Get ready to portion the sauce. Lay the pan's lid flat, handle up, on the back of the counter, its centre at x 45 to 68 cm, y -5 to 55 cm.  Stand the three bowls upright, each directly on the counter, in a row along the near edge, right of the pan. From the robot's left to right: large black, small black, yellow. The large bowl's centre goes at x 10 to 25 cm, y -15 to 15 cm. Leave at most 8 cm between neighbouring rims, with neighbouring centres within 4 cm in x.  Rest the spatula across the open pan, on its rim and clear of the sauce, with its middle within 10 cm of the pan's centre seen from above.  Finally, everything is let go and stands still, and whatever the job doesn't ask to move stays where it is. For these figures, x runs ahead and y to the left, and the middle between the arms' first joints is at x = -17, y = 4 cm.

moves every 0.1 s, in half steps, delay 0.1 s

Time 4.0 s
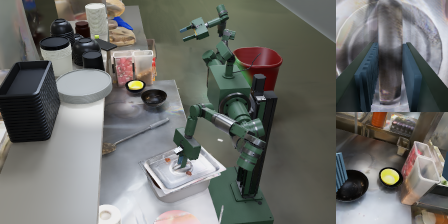C535 R521706762407536490479473594086e600730835 L510773533482598491453499588020e572693474

L370482515e413458559
L368498511e405476557
L368506501
L366506491
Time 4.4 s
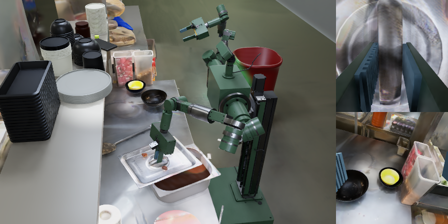C535 R521706762407536490479473594086e600730835 L482769536482598491453499588020e555684486

L368504475
L372504463
L377508451
L381514443
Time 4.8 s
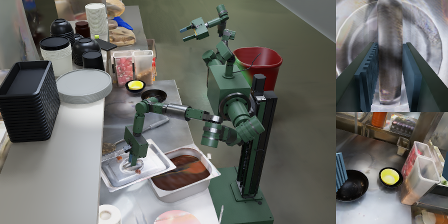C535 R521706762407536490479473594086e600730835 L453769529482598491453499588020e538686496

L399544447
L415574455
L440596469
L462608480e458548512
